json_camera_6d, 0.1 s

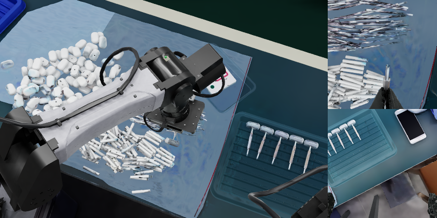R 259 177 553, 38 8 92, 64 70 -32, 94. L 30 33 835, 10 36 93, 92 32 -22, 4. Camera 890, 0 -41 -91
{"right": {"position": [0.259, 0.177, 0.553], "rotation": [0.668, -0.713, -0.212, 0.643, 0.697, -0.319], "gripper": 0.094}, "left": {"position": [0.030, 0.033, 0.835], "rotation": [0.371, -0.879, 0.300, 0.924, 0.315, -0.219], "gripper": 0.004}}

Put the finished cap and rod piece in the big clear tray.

{"right": {"position": [0.259, 0.177, 0.553], "rotation": [0.668, -0.712, -0.214, 0.641, 0.698, -0.319], "gripper": 0.094}, "left": {"position": [0.068, 0.050, 0.840], "rotation": [0.454, -0.853, 0.259, 0.884, 0.393, -0.254], "gripper": 0.000}}
